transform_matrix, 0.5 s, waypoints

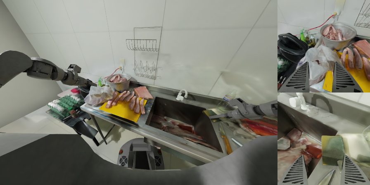R 206 -645 62, 51 10 -86, 19 -98 -1, 119. L 364 442 271, 74 -4 -67, -6 -100 0, 79. Base. Camera -227 26 608, 82 0 -57, 0 -100 1
right matrix: 0.842 0.188 0.506 0.206 0.157 -0.982 0.103 -0.645 0.516 -0.007 -0.856 0.062; gripper: 0.119
left matrix: 0.668 -0.061 0.742 0.364 -0.042 -0.998 -0.044 0.442 0.743 -0.002 -0.669 0.271; gripper: 0.079
base: 0.000 0.000 0.000

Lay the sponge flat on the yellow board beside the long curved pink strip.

right matrix: 0.852 0.206 0.482 0.219 0.179 -0.979 0.103 -0.668 0.493 -0.002 -0.870 0.072; gripper: 0.120
left matrix: 0.667 -0.060 0.742 0.364 -0.043 -0.998 -0.042 0.442 0.743 -0.003 -0.669 0.271; gripper: 0.080
